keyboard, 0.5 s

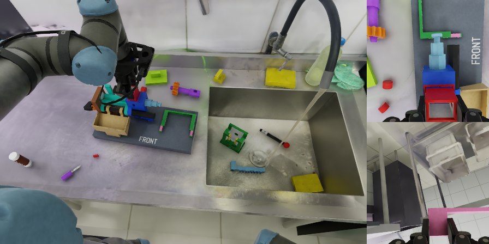R -246 702 -372, -81 51 28, -42 -19 -89, 25. L -187 593 440, 1 100 0, -20 1 -98, 36. Camera 1020, -4 88 48, 100 4 0

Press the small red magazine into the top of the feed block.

R> x25 L> f4 x36
